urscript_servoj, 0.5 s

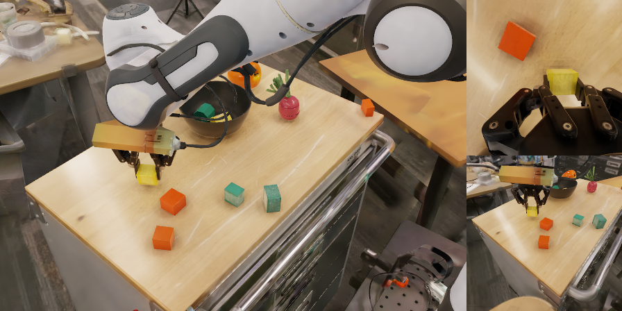R joints 18 23 -7 -108 4 132 64, 625 122 34, 1 1 -100, 83 56 1, 39. Camera 56 544 686, 48 -58 -66, -77 -64 0
servoj([0.3095, 0.4064, -0.1295, -1.8826, 0.0694, 2.3096, 1.1218])
rq_move(142)

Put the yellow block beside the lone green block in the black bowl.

servoj([0.2451, 0.3354, -0.1983, -1.8302, 0.0639, 2.1723, 1.1745])
rq_move(254)
